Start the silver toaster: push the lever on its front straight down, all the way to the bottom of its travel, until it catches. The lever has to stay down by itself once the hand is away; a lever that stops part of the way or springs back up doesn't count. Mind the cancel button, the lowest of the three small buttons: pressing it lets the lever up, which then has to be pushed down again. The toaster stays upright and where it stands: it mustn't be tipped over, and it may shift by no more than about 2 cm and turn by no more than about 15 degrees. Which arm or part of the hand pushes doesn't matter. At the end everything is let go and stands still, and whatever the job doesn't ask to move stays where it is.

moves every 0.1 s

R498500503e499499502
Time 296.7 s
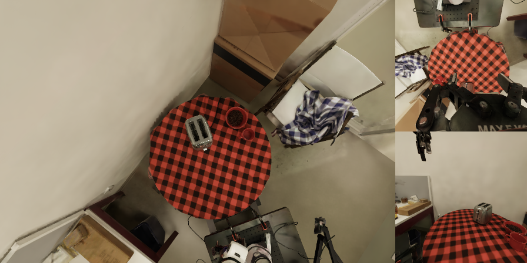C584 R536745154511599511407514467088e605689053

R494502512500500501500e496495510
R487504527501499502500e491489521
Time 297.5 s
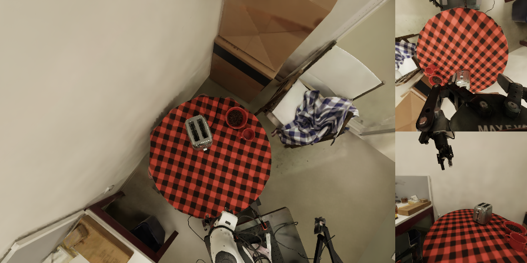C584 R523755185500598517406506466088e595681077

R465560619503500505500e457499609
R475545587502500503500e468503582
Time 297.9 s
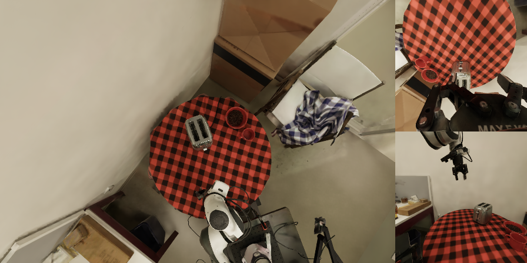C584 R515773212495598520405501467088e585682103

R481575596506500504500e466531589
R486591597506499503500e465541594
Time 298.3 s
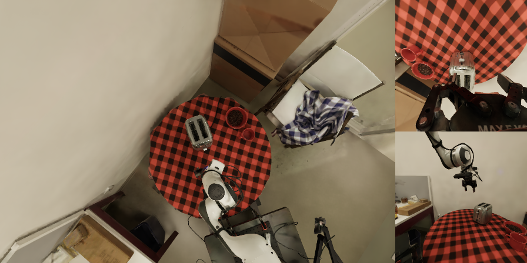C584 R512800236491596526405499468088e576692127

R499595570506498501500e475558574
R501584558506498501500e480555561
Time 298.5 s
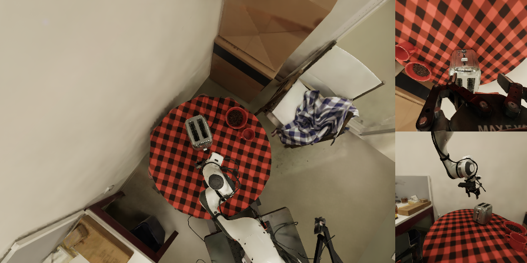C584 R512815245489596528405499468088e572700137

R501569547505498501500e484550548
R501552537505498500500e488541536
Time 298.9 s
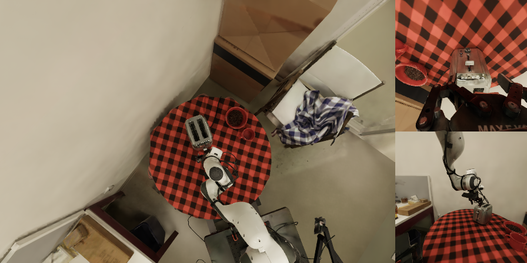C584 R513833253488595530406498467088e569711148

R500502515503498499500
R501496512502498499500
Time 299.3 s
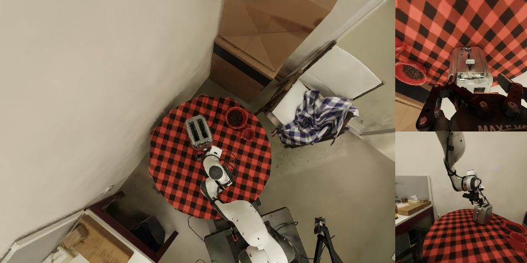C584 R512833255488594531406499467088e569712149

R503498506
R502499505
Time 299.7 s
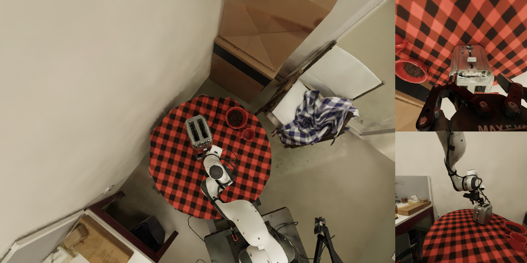C584 R513832256488594532406500466088e569713149

hold
hold
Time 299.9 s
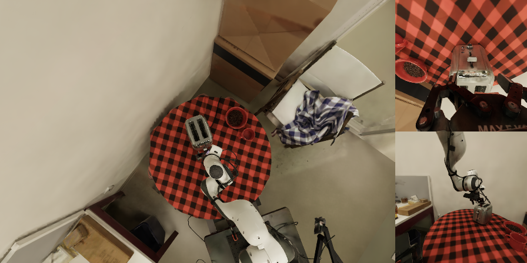C584 R513833256488594532406500466088e569713149

hold
hold
hold
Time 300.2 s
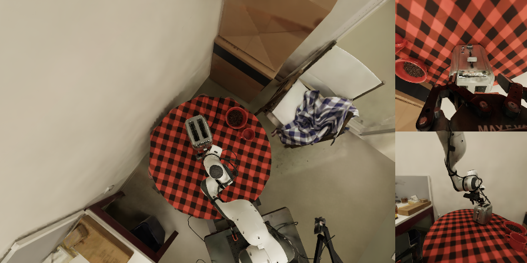C584 R513833256488594532406500466088e569713149

R500503499500500500460
R500506499500500500460
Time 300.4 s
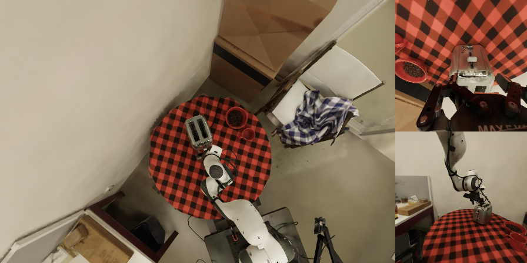C584 R513833256488594532406500465080e569713149

R500512500500500500460
R499516501500500500460
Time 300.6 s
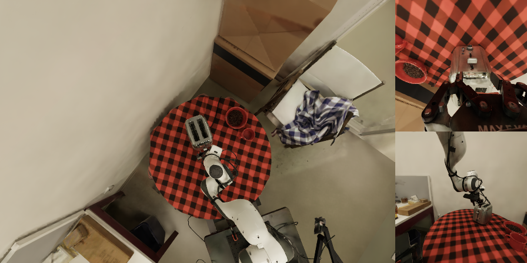C584 R513835256488594531406500465059e569714150

R499518502501501500460
R499519503501501500460
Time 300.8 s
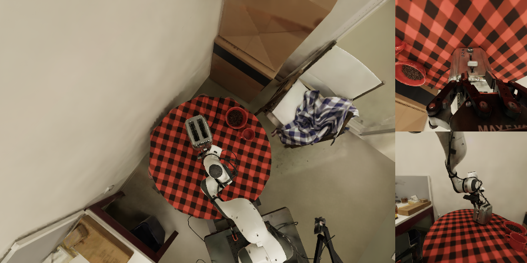C584 R513837256489595530406500465039e568715151

R498520504502501501460
R497520504502501501467
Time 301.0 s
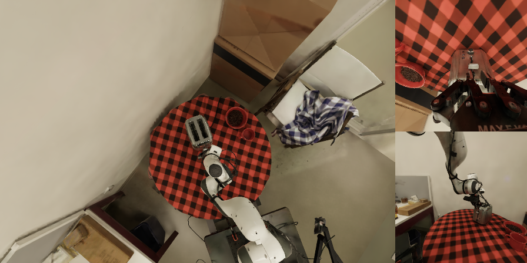C584 R514840256489595530406500465019e568717152

R497520504502501501477
R497520504502501501487
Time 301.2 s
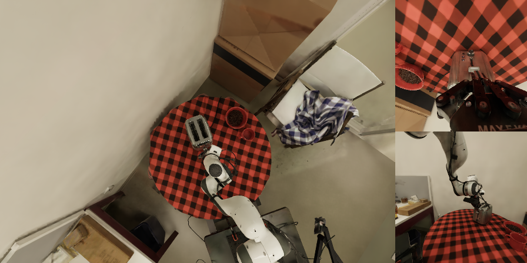C584 R514844255489595530406500465002e567719153

R497522505503501501500
R497524505503501501500
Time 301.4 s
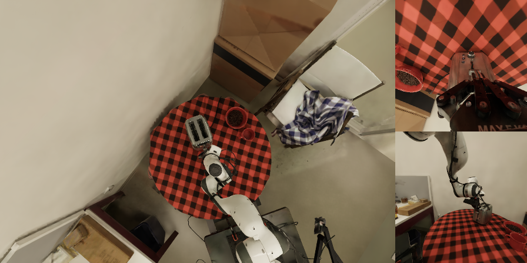C584 R514847256489595530407500464000e567721154

R497527504503502501500
R496530504502502501500
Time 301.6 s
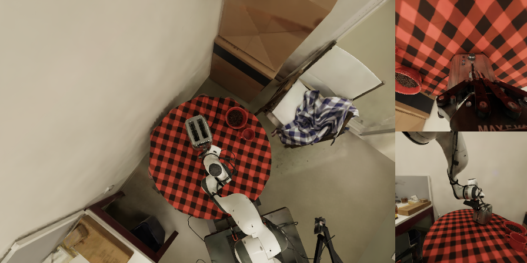C584 R514850256489595530407500464000e566723155

R496530504502502501500
R496531504502502501500
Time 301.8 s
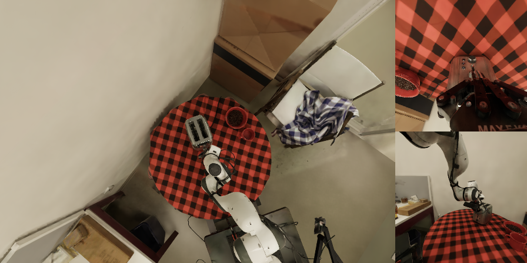C584 R514854256489595530407500464000e565725156

R496528504502502501500
R496526504503502501500
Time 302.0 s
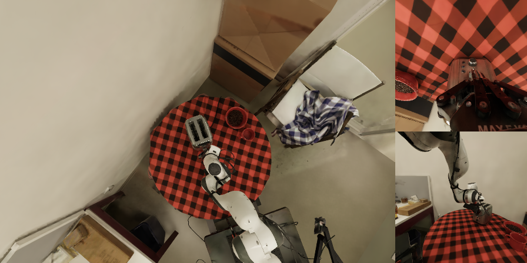C584 R514858256489595530407500464000e565728157

R496521504503502501500
R496520504503502501500
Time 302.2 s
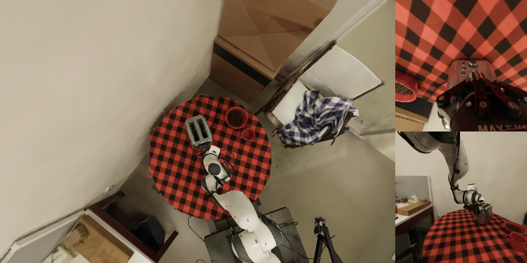C584 R514860256489595530407501464000e564729158

R496520504502502502500
R496519504502502502500
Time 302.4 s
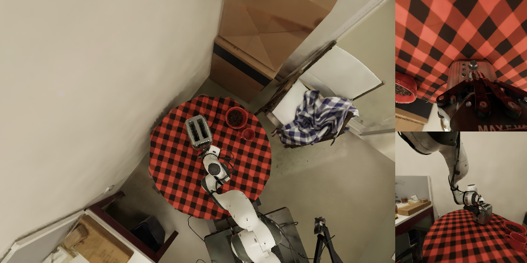C584 R514861256489595530407501464000e564730158

R497518503502502502500
R497517503502502502500
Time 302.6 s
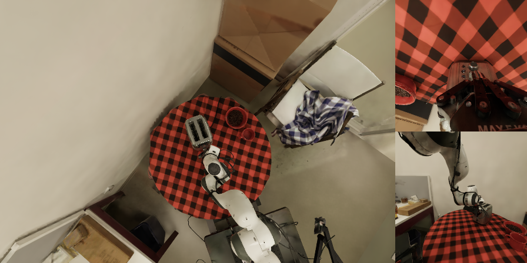C584 R514863256489595530407501464001e564731158

R497516503502502502500
R497516503502502502500
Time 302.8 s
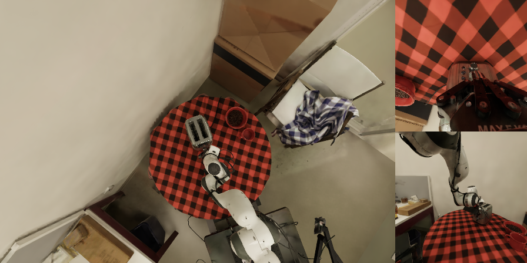C584 R514864256489595530407501464000e564732159

R497514503502503502500
R500500500500500500500
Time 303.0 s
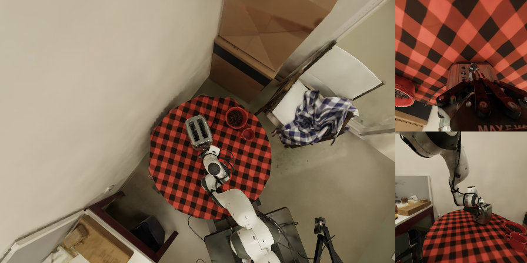C584 R514864256489595530407501464000e563732159

hold
R500499499
hold
R501486497
R503473494
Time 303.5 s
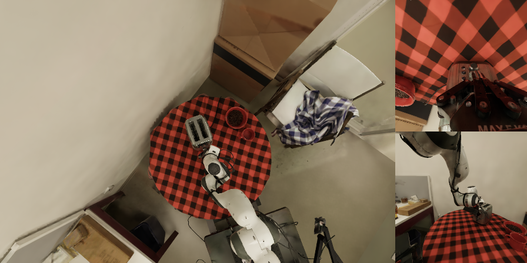C584 R514863256489595530407501464000e564732159

R506454487
R509440478
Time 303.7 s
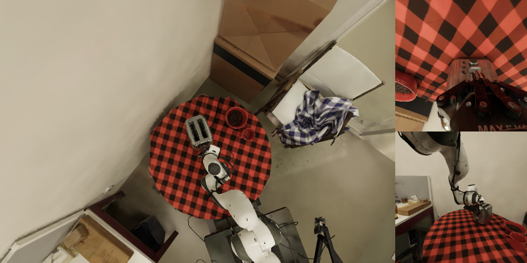C584 R513858257489594531407501464000e564729157

R512429469498500500540
R514422463498500500540
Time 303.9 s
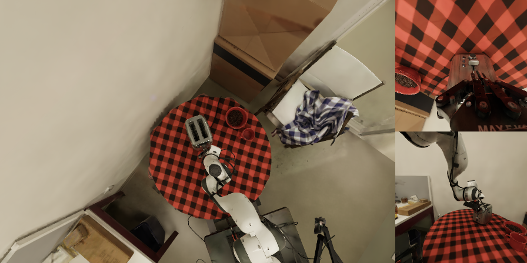C584 R514849256489594532407501464009e566722154

R515424461498500500540
R516429460498500499540
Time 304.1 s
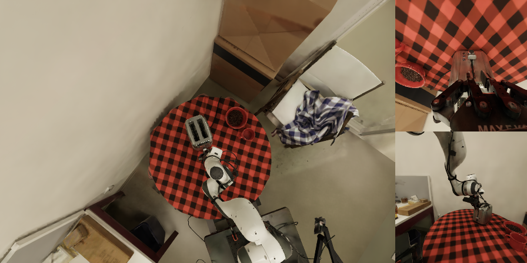C584 R515838253489594532407501464028e568714150

R514444463497500499540
R512456468497500500540
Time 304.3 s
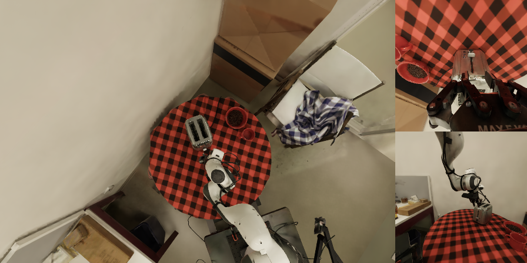C584 R516830250489594532407502464047e571708145

R510473474498500500540
R508486479498500501536
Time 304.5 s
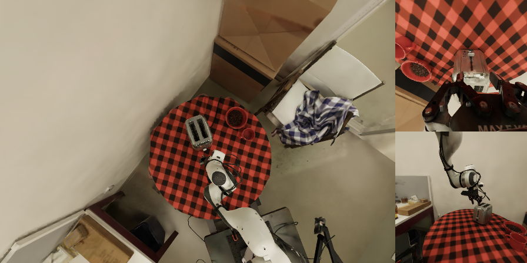C584 R517826249490594531407502463066e572705143

R506494483498500501527
R504497485498500501517
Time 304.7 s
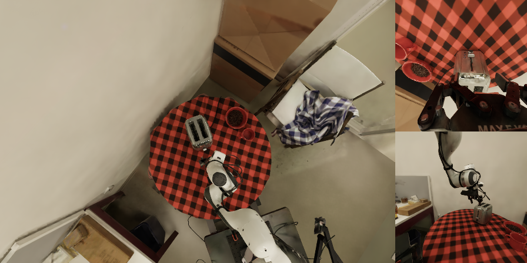C584 R518826248490595531407502463085e572704142

R503497487498501501508
R502495488
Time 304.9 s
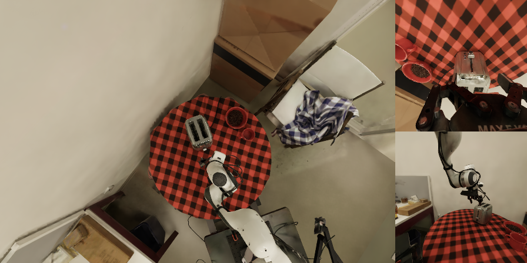C584 R518826247490595531407502463088e572703142

R501495490
R501495492
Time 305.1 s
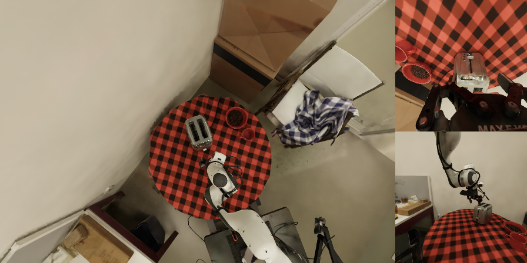C584 R518825245489595530407501464088e573703141

R501497495
R501499498
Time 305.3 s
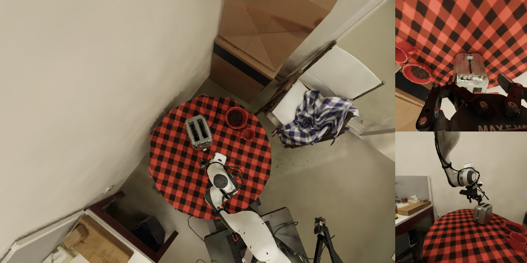C584 R518824244489595530407501464088e573702140

hold
R500501502
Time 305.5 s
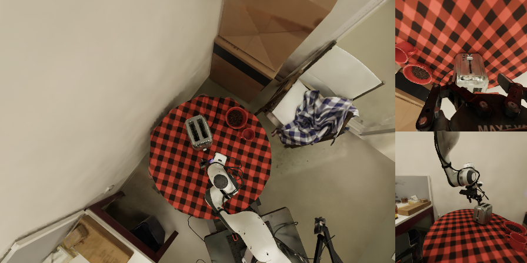C584 R519824244489595530407501464088e573701140

R500501502
R499501502
R499501502
R499501502
R499501502
R499501502
R499501502
R499501502
R499501502
R499501502
R499501502
R499501502
R499501502
R499501502
R499502501
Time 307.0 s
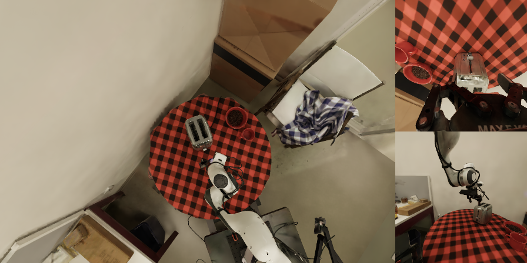C584 R519824244489595530407501464088e573702140

hold
hold
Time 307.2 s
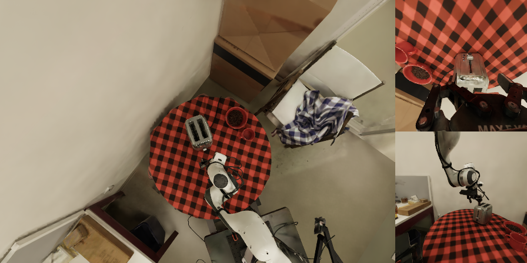C584 R519825245489595530407501464088e573702140

hold
hold
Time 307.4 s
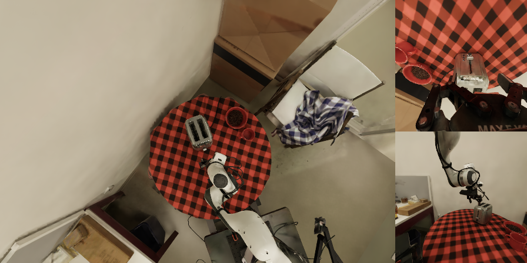C584 R519825245489595529407501464088e573702140

hold
hold
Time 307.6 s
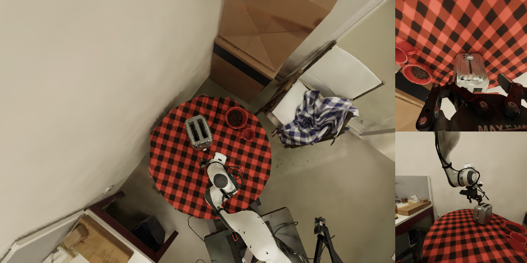C584 R518825245489595530407501464088e573702140

hold
hold
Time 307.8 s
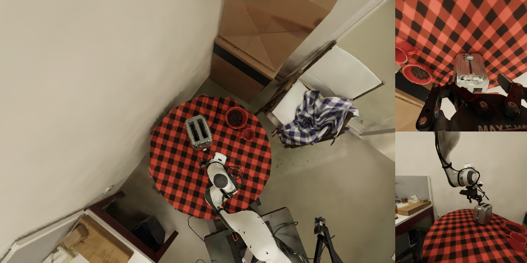C584 R518825245489595530407501464088e573702140

done
